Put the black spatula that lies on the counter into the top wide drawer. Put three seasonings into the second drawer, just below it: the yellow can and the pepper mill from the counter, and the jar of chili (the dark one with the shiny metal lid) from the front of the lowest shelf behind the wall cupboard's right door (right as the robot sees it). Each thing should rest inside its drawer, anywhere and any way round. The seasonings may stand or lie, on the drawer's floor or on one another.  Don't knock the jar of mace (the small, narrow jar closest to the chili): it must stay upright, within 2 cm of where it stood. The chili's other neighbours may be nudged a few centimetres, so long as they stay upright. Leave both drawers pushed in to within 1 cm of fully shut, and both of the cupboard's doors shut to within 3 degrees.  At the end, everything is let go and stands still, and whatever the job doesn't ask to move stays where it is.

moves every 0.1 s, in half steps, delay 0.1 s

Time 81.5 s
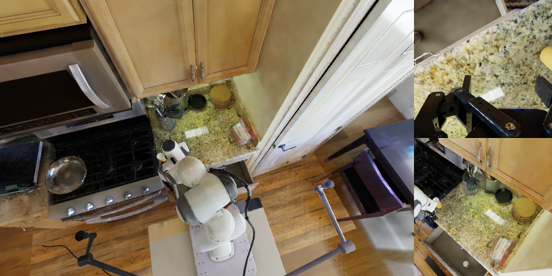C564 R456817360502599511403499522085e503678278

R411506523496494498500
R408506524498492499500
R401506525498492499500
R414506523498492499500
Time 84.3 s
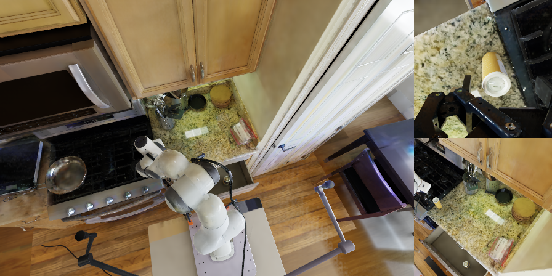C564 R422818364502599510401500515085e491686290

R504496497
R504496497
R504496497
R504496497
R504496497
R509510523
R515524549
R515528553
R508554549
R500578538
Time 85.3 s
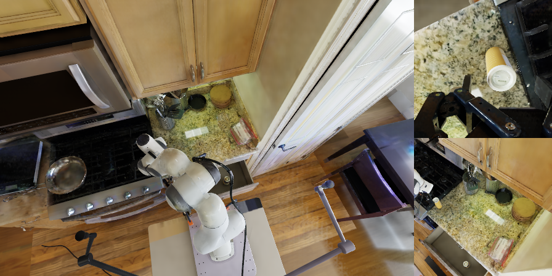C564 R425819368502599510401501515085e491687292

R491578527
R484572521
R484558518
R484546518
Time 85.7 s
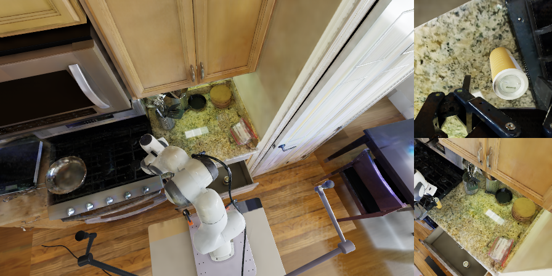C564 R426828370503600508401502515085e489691297

R485532519
R486522518
R486516518505500503460
R485514515505500503460
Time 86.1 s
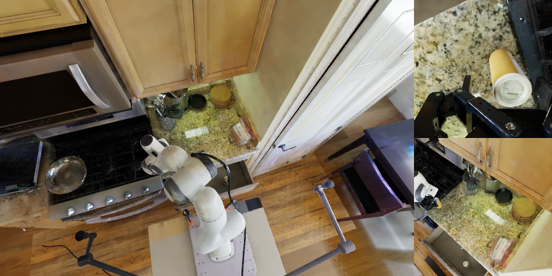C564 R426831370503600508401502514084e488693299

R486514513505500503460
R486514513505502503460
R490514511504502502460
R494512508502502501460
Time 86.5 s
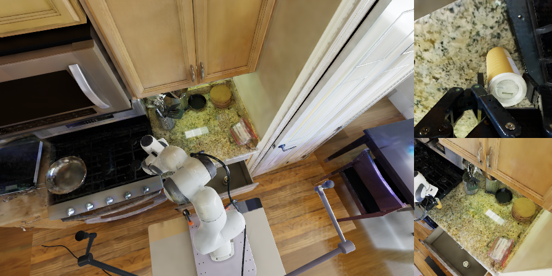C564 R425831371502600510401501513052e488694299

R497508505500502500460
R499508502500502500460
R500496500500502500460
R501484498
